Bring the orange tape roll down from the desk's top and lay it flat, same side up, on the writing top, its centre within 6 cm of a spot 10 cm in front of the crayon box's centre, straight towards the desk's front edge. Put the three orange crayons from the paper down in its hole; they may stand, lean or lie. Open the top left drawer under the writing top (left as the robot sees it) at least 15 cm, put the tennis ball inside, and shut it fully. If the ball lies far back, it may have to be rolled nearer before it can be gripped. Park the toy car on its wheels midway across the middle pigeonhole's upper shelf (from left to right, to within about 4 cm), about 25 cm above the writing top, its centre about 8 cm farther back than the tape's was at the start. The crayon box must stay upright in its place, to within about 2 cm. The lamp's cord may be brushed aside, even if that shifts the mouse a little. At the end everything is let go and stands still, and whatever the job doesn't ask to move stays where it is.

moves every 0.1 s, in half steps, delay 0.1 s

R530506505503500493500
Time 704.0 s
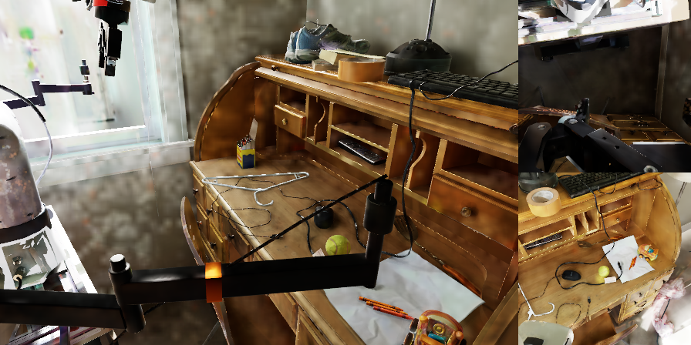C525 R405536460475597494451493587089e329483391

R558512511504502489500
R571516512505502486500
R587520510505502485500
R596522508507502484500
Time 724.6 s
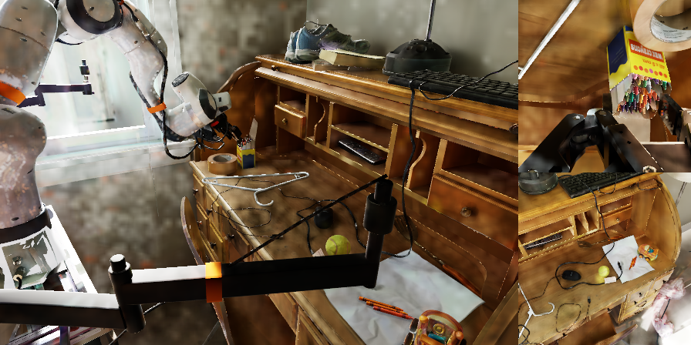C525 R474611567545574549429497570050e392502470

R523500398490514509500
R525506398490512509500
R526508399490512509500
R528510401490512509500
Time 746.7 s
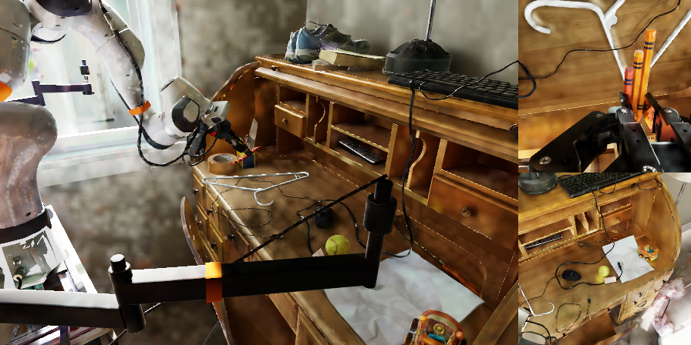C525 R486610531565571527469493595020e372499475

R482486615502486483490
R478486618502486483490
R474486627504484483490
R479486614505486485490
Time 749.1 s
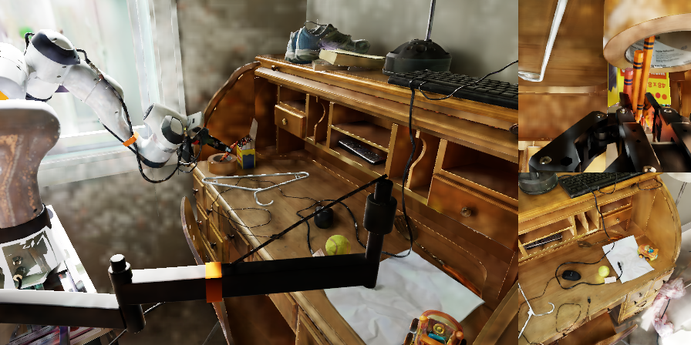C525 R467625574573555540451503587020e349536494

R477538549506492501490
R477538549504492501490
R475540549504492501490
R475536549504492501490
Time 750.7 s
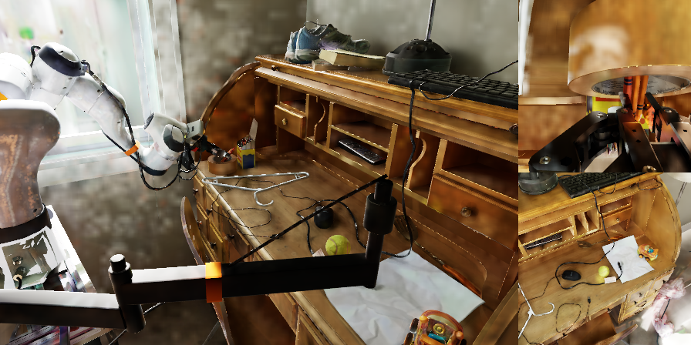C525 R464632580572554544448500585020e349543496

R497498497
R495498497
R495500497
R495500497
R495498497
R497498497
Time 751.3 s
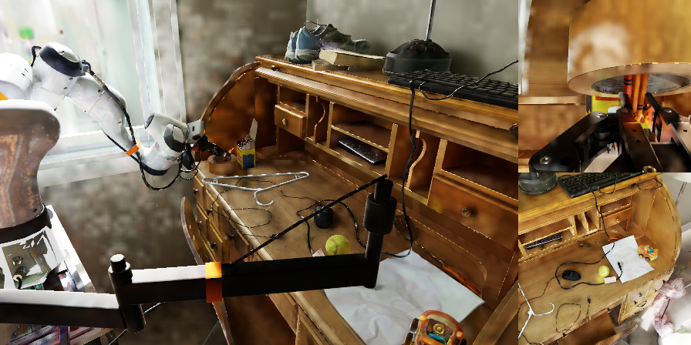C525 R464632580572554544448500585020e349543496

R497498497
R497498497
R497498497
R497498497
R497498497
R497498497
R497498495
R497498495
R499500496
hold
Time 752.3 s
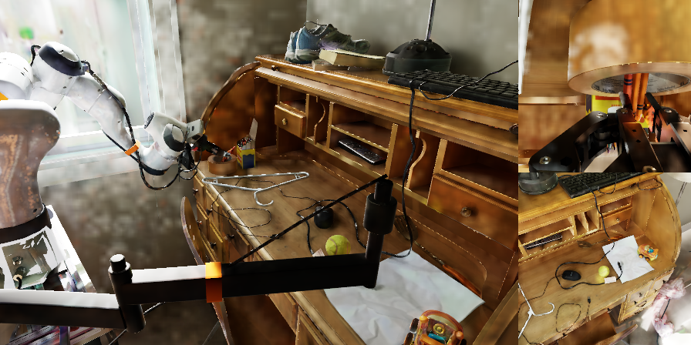C525 R464632580571555544448500585020e349543495

hold
hold
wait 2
R500500500500500500526
R500500500500500500526
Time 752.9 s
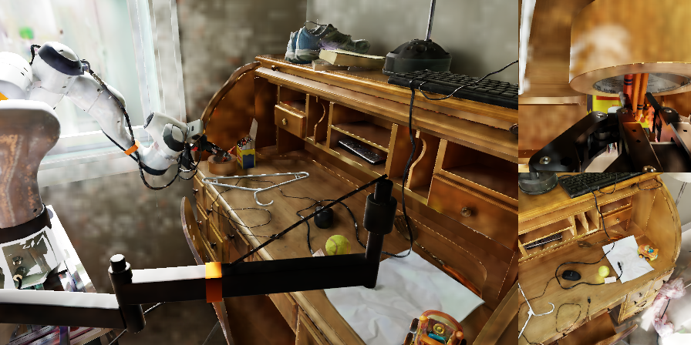C525 R464632580572555544448500585020e349543495

R500500500500500500526
R500500500500500500516
R500500500500500500506
hold
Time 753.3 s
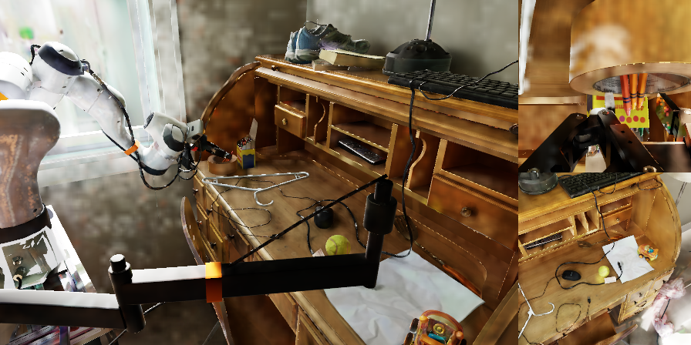C525 R464632580572555544448500585046e349542495

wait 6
R484474493
R468446485
R452436478500500500515
R441432475498500500515
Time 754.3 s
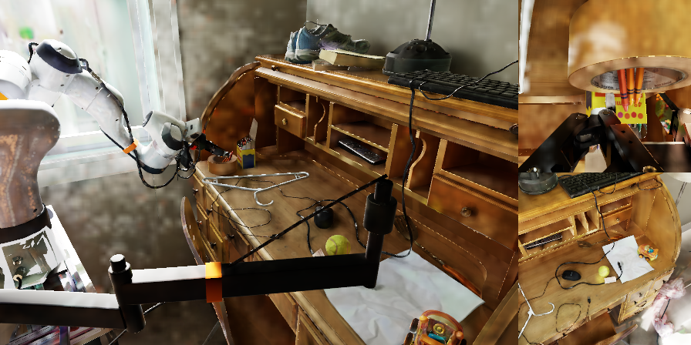C525 R461628579571555544448499586049e346539494

R430446471495500503512
R424462466491502506500
R418480466488504509500
R414488465486504511500
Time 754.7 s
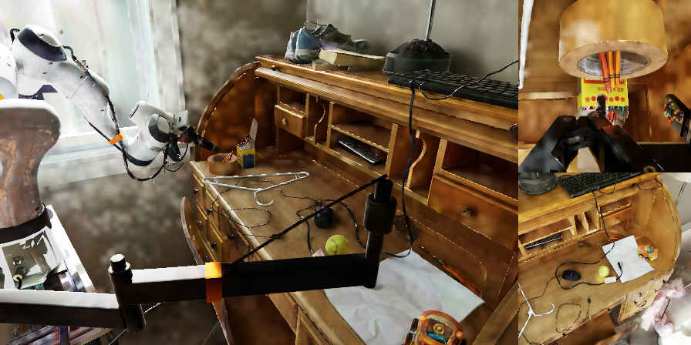C525 R451623578569557544448498585060e340531491

R410492468486504511500
R434490472490504509500
R438500473490506509500
R439508475490506511500
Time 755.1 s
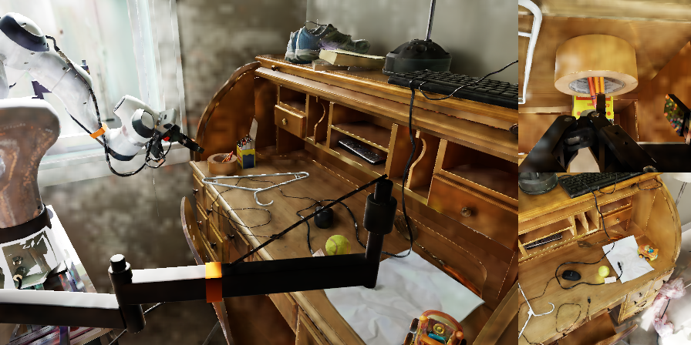C525 R435624574565564540449499586060e332524485

R444512478492506510500
R443530485491508512500
R444546489491508514500
R463538492493508512500
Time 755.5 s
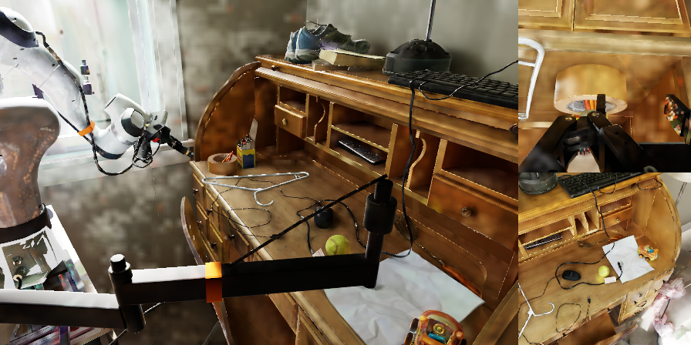C525 R425630572562570536450500586060e328521483

R477550499495508514500
R489562507495508514500
R493578512495510515500
R504558518496510511500
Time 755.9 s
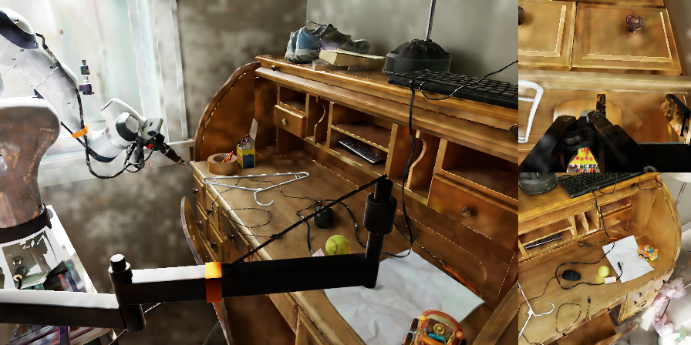C525 R418639570557576532450501587060e329521483

R511562520498510511500
R516568523498510509500
R515580521496508509500
R519580520496508507500
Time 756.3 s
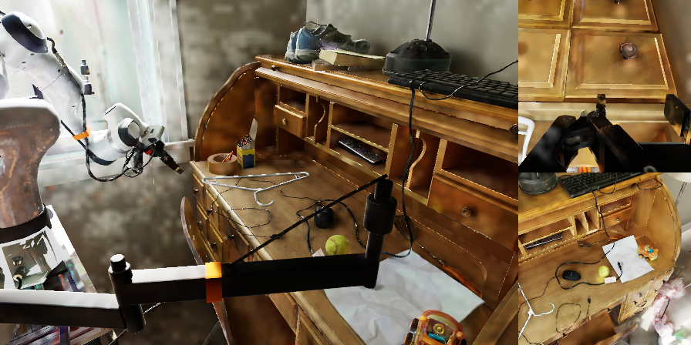C525 R416647571552580529452500588060e333523486

R525562517497508503500
R526554516499508502500
R524550515498508500500
R522548513499508502500
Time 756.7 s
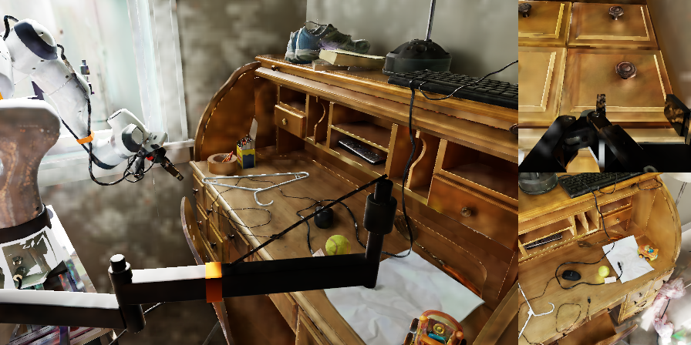C525 R415653572550582527452500588060e337526488

R523546511499508502500
R525544509498508500500
R527542508498508500500
R524540507498508500500
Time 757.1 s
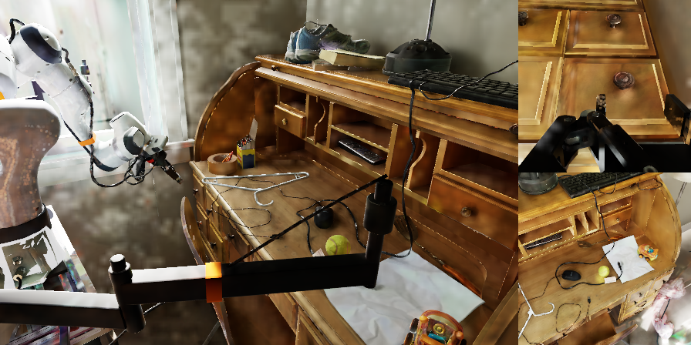C525 R415657573548583526453500588060e338528490

R524542507498508500500
R524538507498508500500
R526532504500506500500
R528528504500506500500
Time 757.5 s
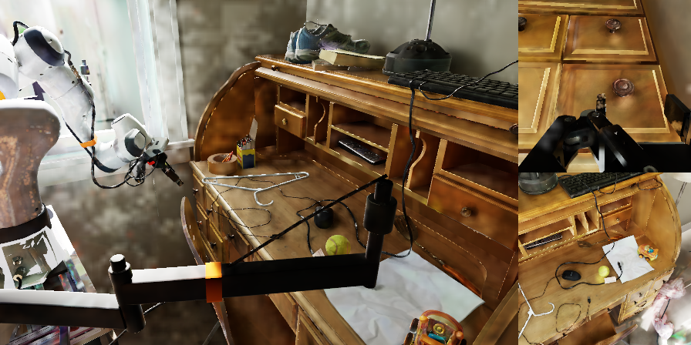C525 R414660573547584525453500588060e339530490

R527524502500506498500
R528522504500506498500
R526520504500506498500
R523518503
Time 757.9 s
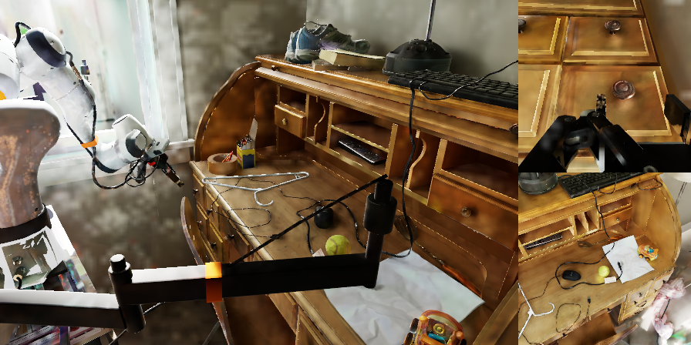C525 R415661574547585525454500589060e340531491

R517514502
R511508502
R504502501
hold
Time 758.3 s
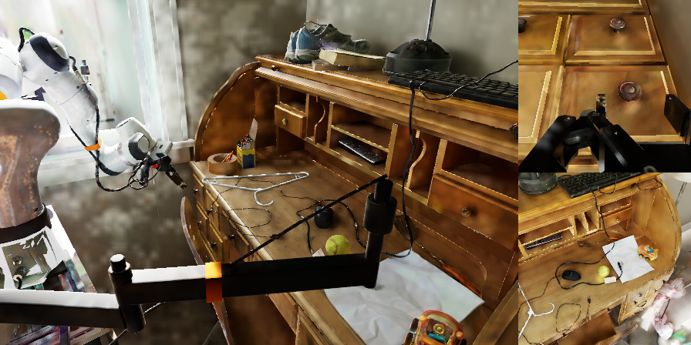C525 R418664574548584524456500590060e341534492

R498494499
R500492498
R499494496
R499494496
R499494496
R497494497
R497496497
R497496497
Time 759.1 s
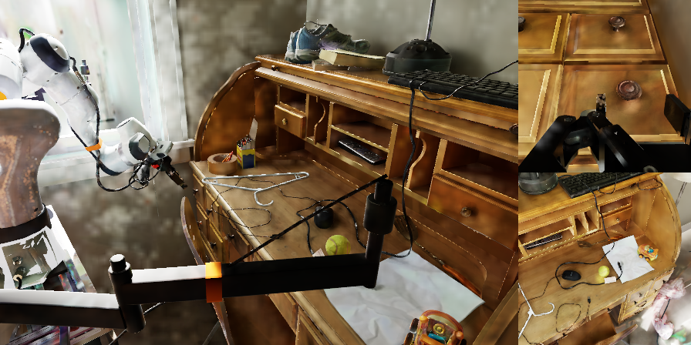C525 R418664574549584524456500590060e341534492

R495496497
R497496497
R497496497
R499498494
R499498494
R501500494
hold
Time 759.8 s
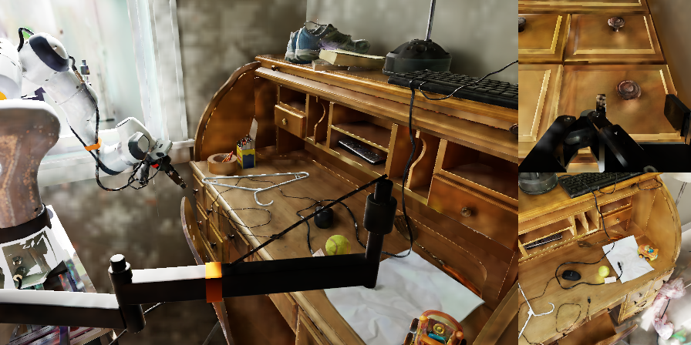C525 R418663574548584524456500590060e341534492

hold
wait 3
R516522515
R533544525
R537550528
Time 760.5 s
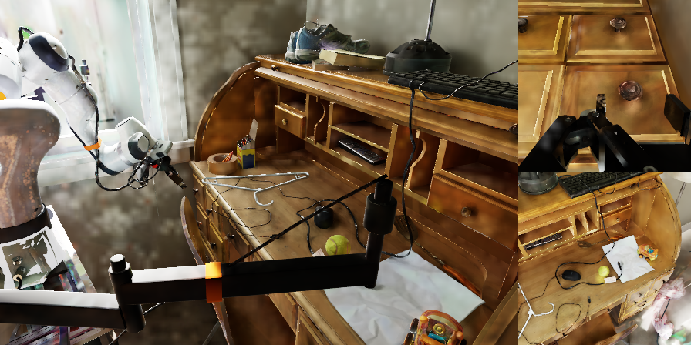C525 R418663574549584523456500590060e341535492

R545564535
R546576538
R542576537
R535576537
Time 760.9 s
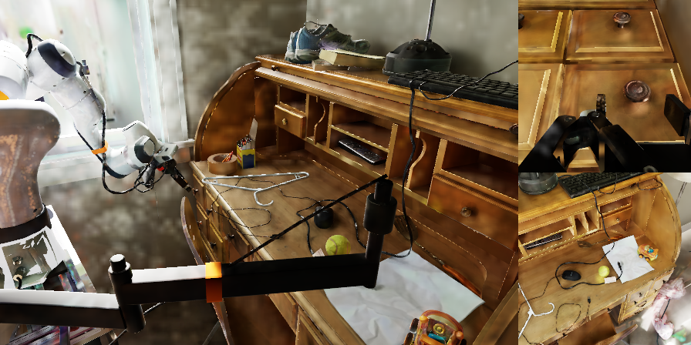C525 R423668575549584523457500590060e345539494

R524562531
R514546525
R507534521
R502528518
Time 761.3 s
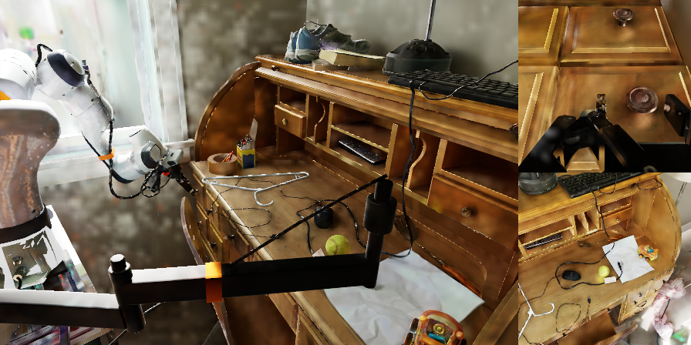C525 R427673578549584523457501590060e348545496

R501526514500498500460
R503526512500498500460
R504524509500498500460
R504518507502498500460
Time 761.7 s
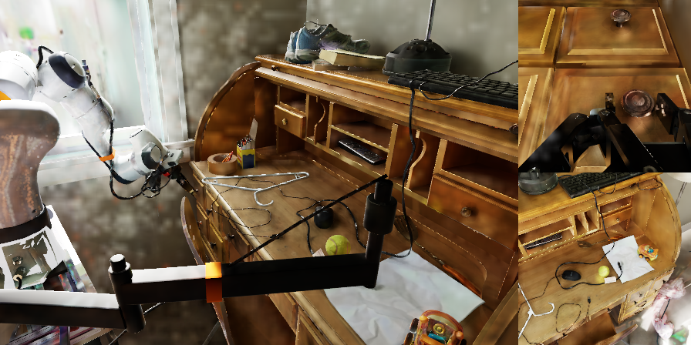C525 R426675580549584524455500590036e348546496

R508514500500500500465
R508512498500500500467
R508512498500500500467
R508512498500500500467
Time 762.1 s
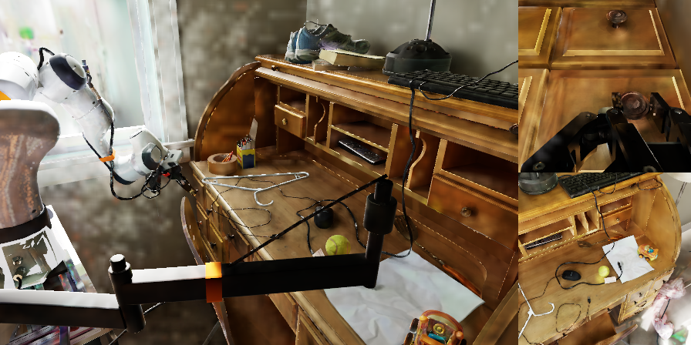C525 R426675580549584524455500589034e348547496

R508512498
R508512498
R508512498
R508512498
R482512484
R454512472
R447512467
R422512455
R396512442
R377512432
R366512427
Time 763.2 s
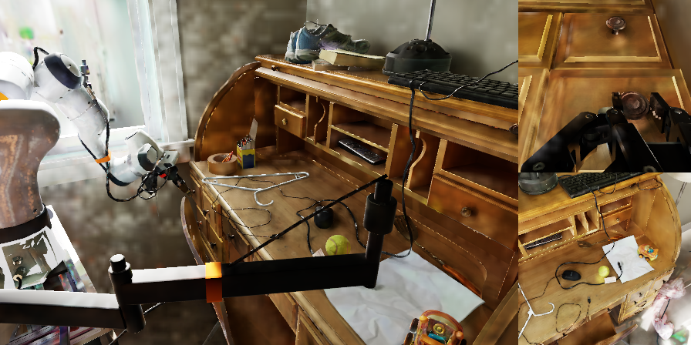C525 R420675577550583525455500589034e342546494

R361512424
R361512426
R364512427
R370512430
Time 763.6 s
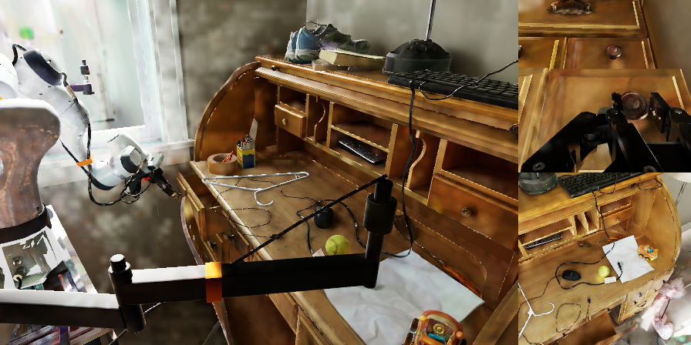C525 R406675570550583525455501589034e331544490

R382512435
R396512442
R419512453
R429512459
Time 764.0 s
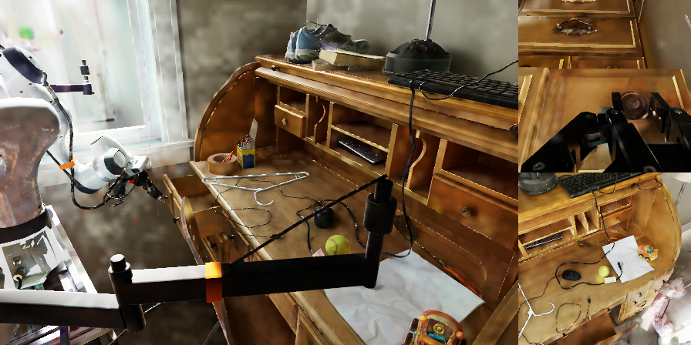C525 R396675565550583525455501589034e322542486

R438512463
R440512465
R440512465
R440512465
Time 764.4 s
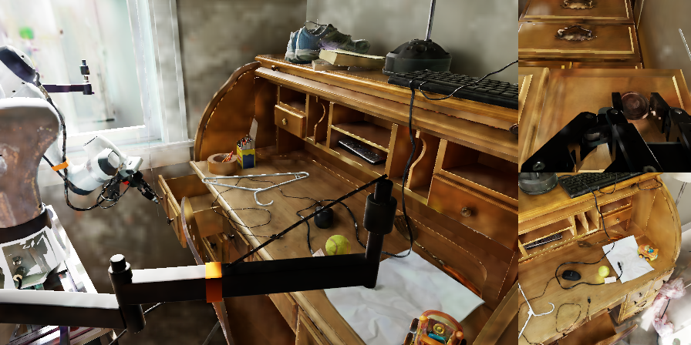C525 R391675563550583525455501589034e319542484

R440512465
R443512466
R443512466
R450512469
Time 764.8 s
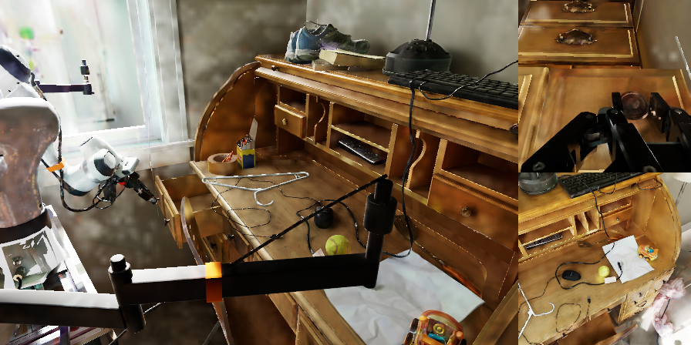C525 R389675562550583525455501589034e317541483

R454512472
R459512473
R461512474
R462512476
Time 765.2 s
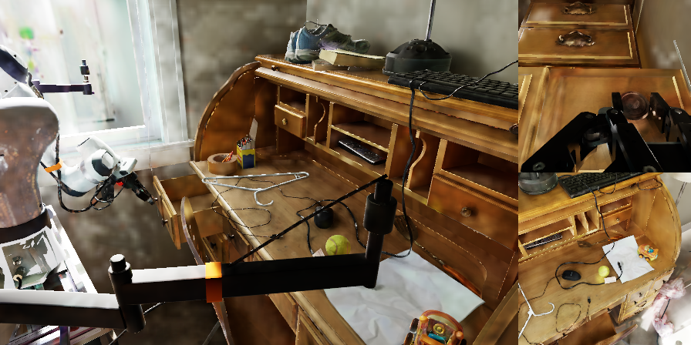C525 R388675561550583525455501589034e316541482

R462512476
R462512476
R462512476
R462512476
R462512476499502504527
R462512476499502504527
R462512476499502504527
R475502483500504502518
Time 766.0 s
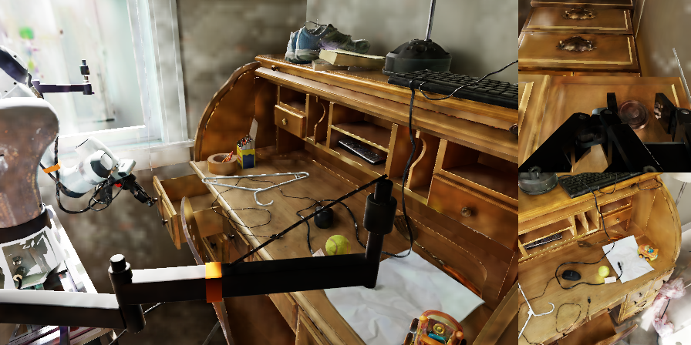C525 R383678559548584524454501589052e315541482

R496488491504504499508
R509482494
R516482496
R514484499
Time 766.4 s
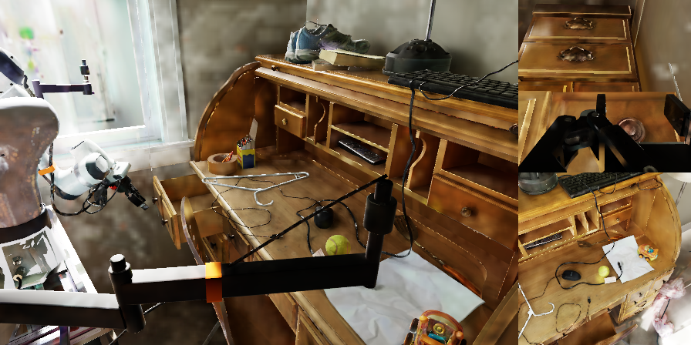C525 R382678558549584524455501589060e313542481

R507488503
R500492502
R494496501
R494496501
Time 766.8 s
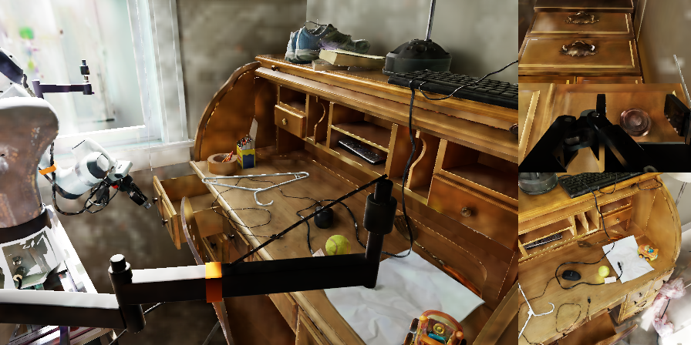C525 R383677558550584524456501590060e313541480

R484462492
R477430483
R480388474499500502500
R484358465497502505500
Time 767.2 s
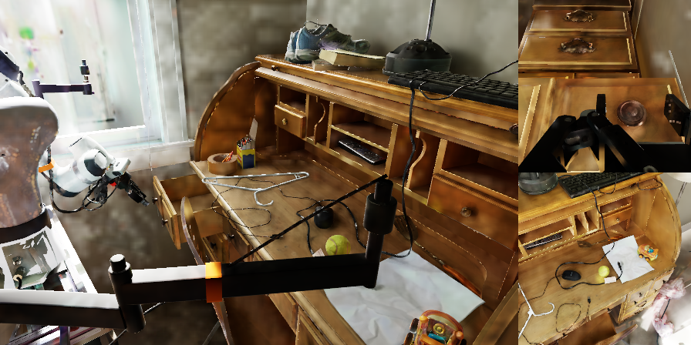C525 R382670558550583526455499589060e311535477

R501344459494504508500
R514340454490504511500
R529344448489504513500
R537350446487502513500
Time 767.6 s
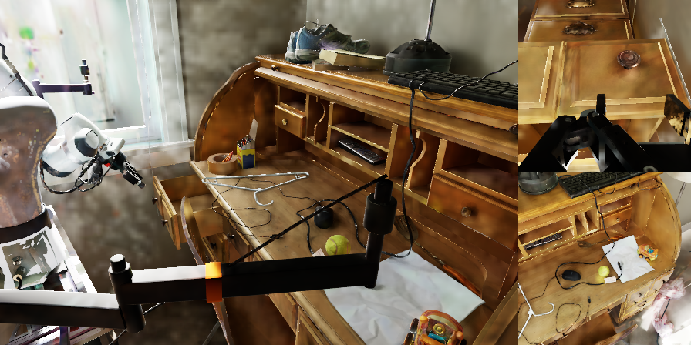C525 R383650555550583526458497591060e311520470

R553366436487502513528
R563380428487500515528
R567412425489498515525
R566440429491498514514
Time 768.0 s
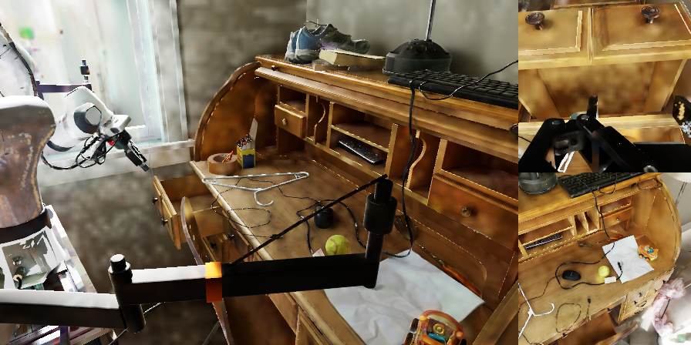C525 R393630547548585522462498592079e317502461

R561458436493496512505
R540470462494494510500
R544474469497494507500
R553474473499494506500
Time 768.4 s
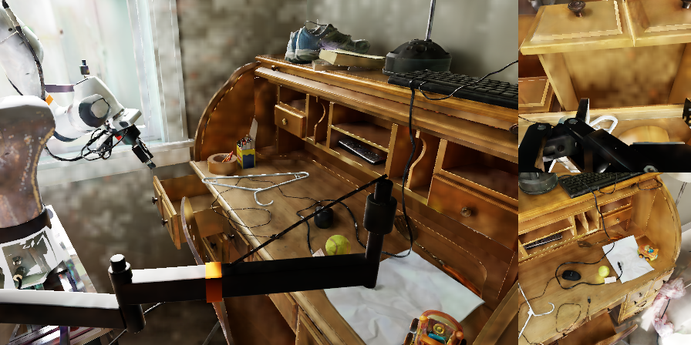C525 R403625534544588517465500594089e327492457

R571472469499494504500
R561474481501494504500
R565472481501494506500
R569470480503494505500
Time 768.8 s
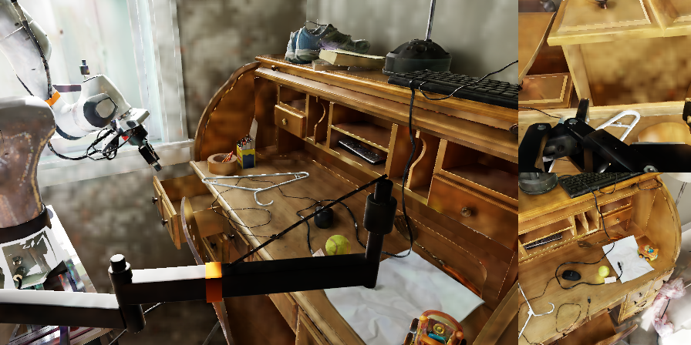C525 R411623527543589515466501594089e332489455

R578468473503494505500
R564470483503494505500
R568470482503494505500
R570468482503494505500
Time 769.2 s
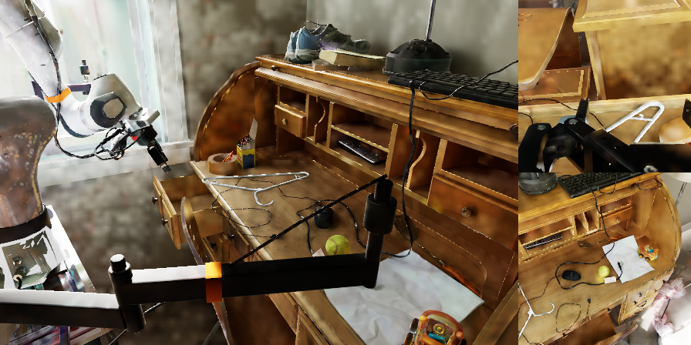C525 R420622520541590513467501594089e340485454

R580468475505494503500
R571470485505494503500
R574470483505494503500
R577470480505494503500
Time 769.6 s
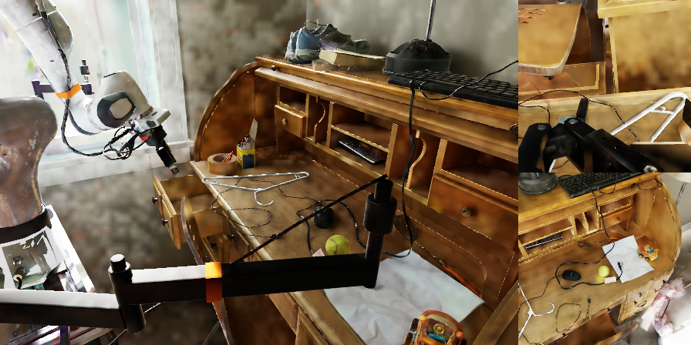C525 R429620513539591512468501595089e348482451

R589468475505494503500
R576470484504494501500
R582468481504494501500
R585468478504494501500
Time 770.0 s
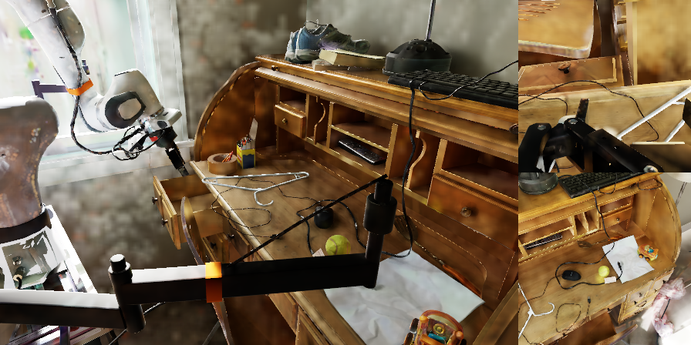C525 R438619506537592511469501595089e356480449

R594468470504494501500
R581470479504494501500
R588470479504494501500
R592470478504494501500
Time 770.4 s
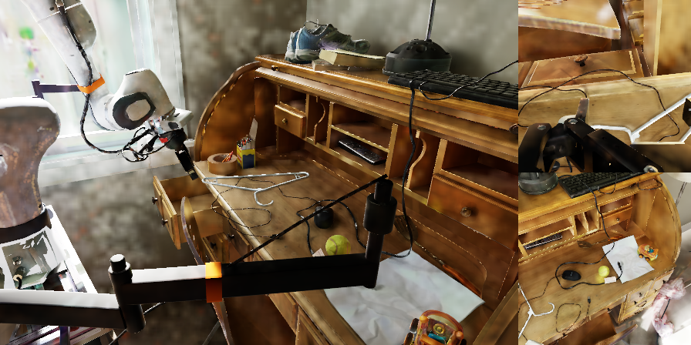C525 R447618499534593511470500595089e363478445

R602468472
R590468483504496499500
R594468480
R595470478502496500500
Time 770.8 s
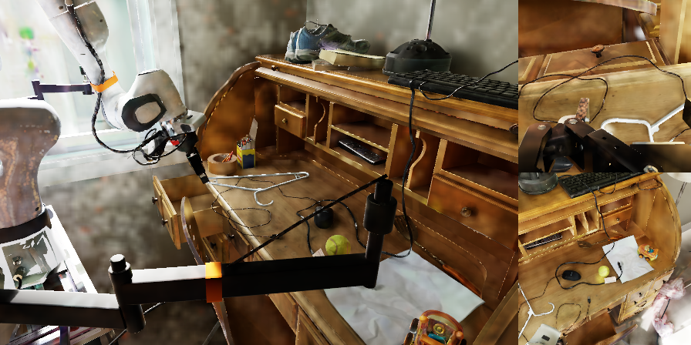C525 R456617492533594511471499596089e371477442

R604472469
R591474475498496500500
R592476470
R593478468499498502500
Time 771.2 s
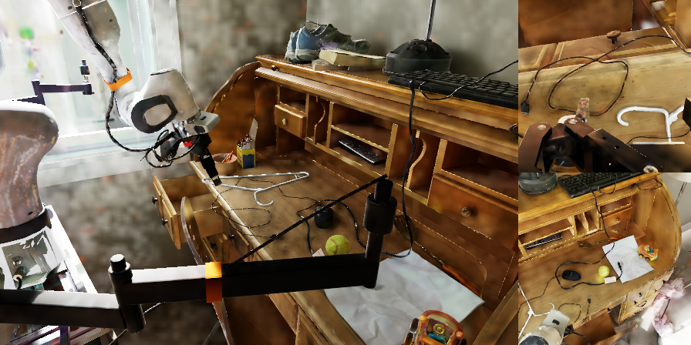C525 R465617487533594511471499596089e376477439

R600482460
R587484467499498502500
R590488462497498503500
R591492460
